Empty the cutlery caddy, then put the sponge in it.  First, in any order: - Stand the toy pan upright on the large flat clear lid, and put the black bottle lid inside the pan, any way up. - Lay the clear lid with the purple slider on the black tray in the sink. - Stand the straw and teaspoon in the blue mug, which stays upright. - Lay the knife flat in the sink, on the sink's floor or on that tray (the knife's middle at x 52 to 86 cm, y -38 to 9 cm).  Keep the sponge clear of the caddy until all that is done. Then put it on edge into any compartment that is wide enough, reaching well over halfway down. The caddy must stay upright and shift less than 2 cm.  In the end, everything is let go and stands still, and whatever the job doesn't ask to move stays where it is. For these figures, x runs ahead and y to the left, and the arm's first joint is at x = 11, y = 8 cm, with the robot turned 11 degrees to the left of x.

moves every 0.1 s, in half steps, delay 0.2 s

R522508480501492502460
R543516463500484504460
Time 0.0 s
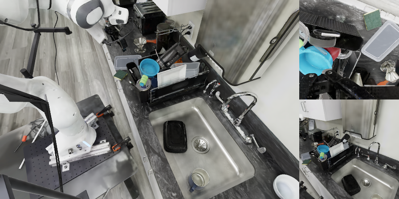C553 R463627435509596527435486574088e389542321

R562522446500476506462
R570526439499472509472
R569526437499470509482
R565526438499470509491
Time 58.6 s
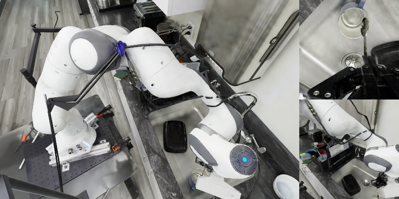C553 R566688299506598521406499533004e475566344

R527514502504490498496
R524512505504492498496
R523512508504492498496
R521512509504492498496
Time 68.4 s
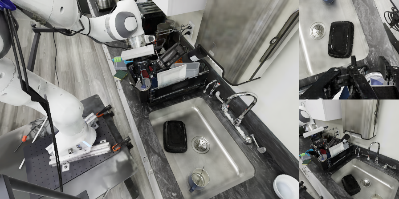C553 R498645390524588459403523495040e414537332

R455506601482500499500
R457506600482500499500
R455504601480500500500
R455506601480498500500
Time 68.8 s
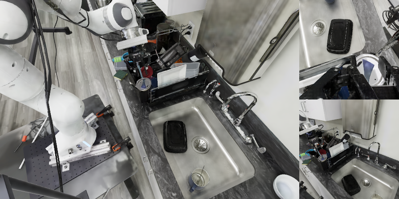C553 R492645404526584453403524491040e417537344

R466524596480498500500
R477540585482500499500
R487550573485500500500
R490548560487502499500
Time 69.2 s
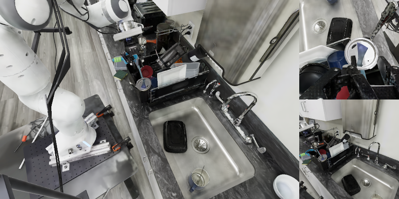C553 R488646417528579446404525486040e421539356

R492534542489502500500
R493530529494502500500
R493526520
R492526516
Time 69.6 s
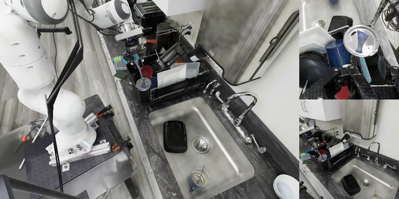C553 R488653423528576442404524485040e425542367

R493524514
R493526514
R493526514
R495528515
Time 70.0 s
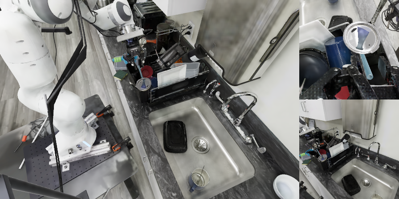C553 R489656423528575440404523485040e426544370

R495528515
R496524517
R496520517
R496516517
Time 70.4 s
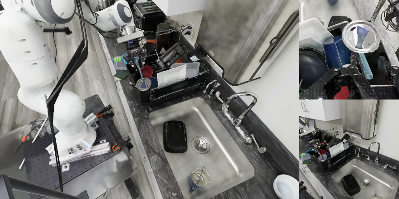C553 R488657423527575439404523485040e426544371

R495514515
R495512515
R494510511
R494508507
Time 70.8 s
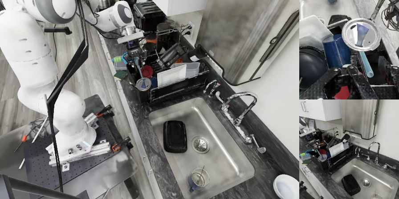C553 R489659425528575440404523485040e427545372

R493506503
R494502500
R494500500
R495500498
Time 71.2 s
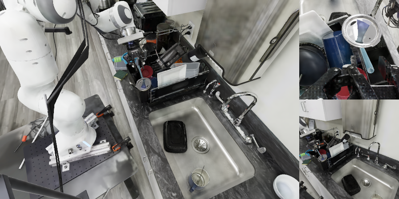C553 R488659426528576441404524485040e427545372

hold
hold
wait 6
R502498499500500500460
R502498499500500500460
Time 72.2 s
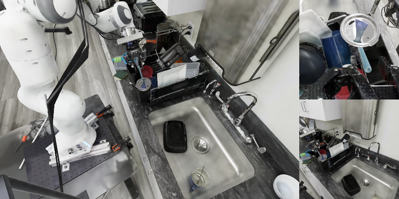C553 R488660425528576441404523485040e427545373

R502498499500500500462
R502498499500500500472
R502498499500500500481
R500498500500500500490
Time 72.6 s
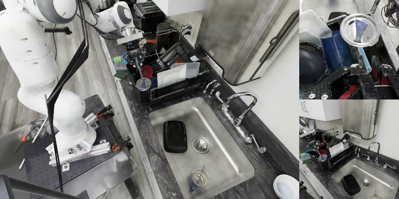C553 R488660425528576441404523485010e427545373

R500498500500500500490
R500498500500500500490
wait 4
R488464524
R476430551
R464400576
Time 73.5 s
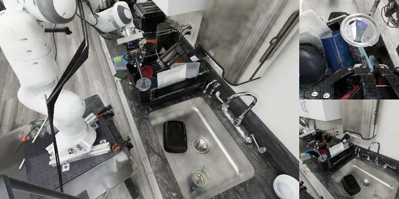C553 R488659426528576441404524485010e426545372

R455382590
R454380593
R456384592
R474382567493498503490
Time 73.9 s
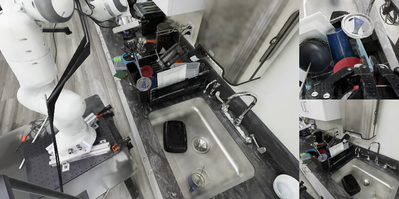C553 R482644437529577443404526486010e424544372

R490380543493498503490
R514410496492500506490
R529440460492500506490
R537464437492500506490
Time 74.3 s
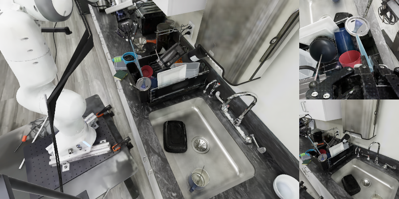C553 R479625444530577444405527486010e423544372

R542482418493498505490
R541492405493496503490
R540498399494494502490
R542502398496494500490
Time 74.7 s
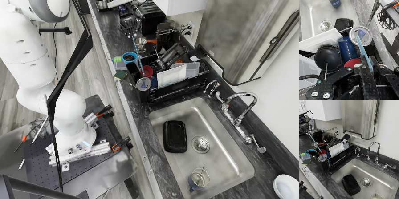C553 R484621433526577441404524489010e422542366

R545504399497492499490
R545504401499492498490
R546506403499490498490
R549506404499490498490
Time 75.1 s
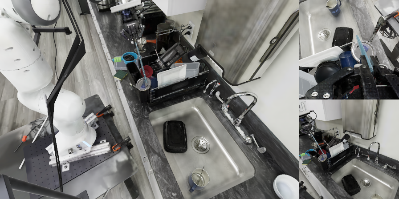C553 R489621421525576440403523489010e421539358

R550506406499490498490
R555508408499490498490
R558510411499490498490
R562512414499492498490
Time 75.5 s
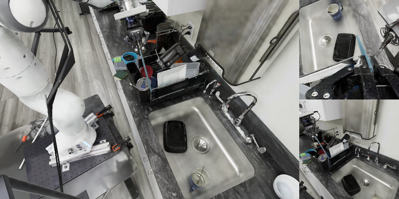C553 R495622407525576441403523489010e419537349

R567516420504492500490
R571518425511492500490
R574520428515494500490
R577520431517494499490
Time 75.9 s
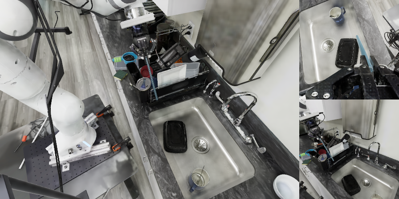C553 R503624395525578443403523490010e418537342

R580522437518494501490
R581524440517494499490
R585526443515494500490
R585526445515494500490
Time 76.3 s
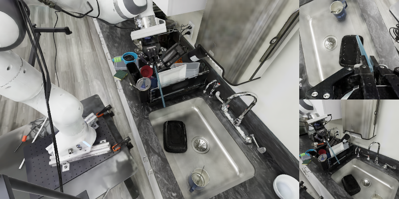C553 R513628386523585452403523494010e417537337

R585526445515494500490
R586528447515496500490
R586530447516496502490
R585534449516496502490
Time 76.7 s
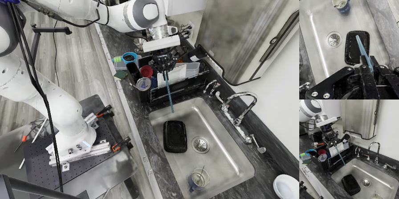C553 R525632377523589461403524498010e418537335

R585536449517496504490
R584538448517498504490
R584536446517498504490
R583534439517498504490
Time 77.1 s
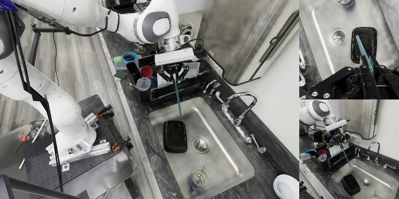C553 R535637369522593471403523501010e421537334

R584532437514498503490
R585532434514498503490
R581532429514496503490
R577532425516496502490
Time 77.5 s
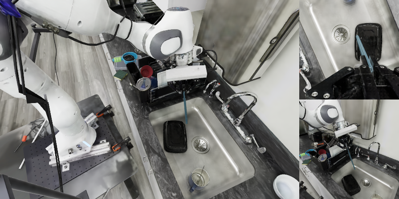C553 R544641359519596482402521506010e425537336

R575532421516496502490
R569530417515498500490
R566530414513498501490
R561530412513496501490
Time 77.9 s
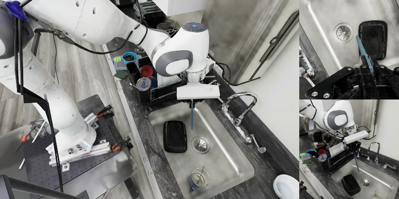C553 R551646348518598494402518510010e430538338

R556532410513496501490
R551532405513496501490
R549532404513496501490
R542530402512496502490
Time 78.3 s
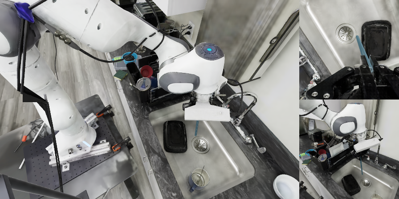C553 R556650335517598505402516515010e435540340

R534530404512494504490
R526530407513494505490
R520528407516494506490
R517528406516494506490
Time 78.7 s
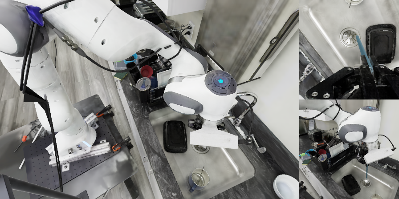C553 R559653321518597514403515518010e442542340

R516528409516492506490
R516530409518492506490
R515530411518492506490
R515532411518492506490
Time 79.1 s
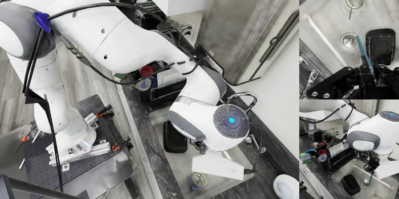C553 R558656306517596523403512521010e449545338

R517534411518492506490
R517534411519492505490
R517536411519492503490
R518546412521492504490
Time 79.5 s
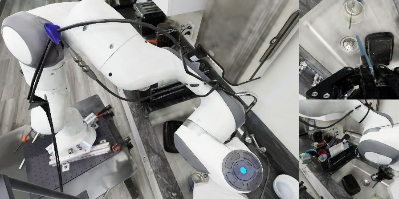C553 R558658292516593532403509524010e456550334

R516552418521492504490
R517556426521492504490
R518552445517492504490
R518554466514492503490
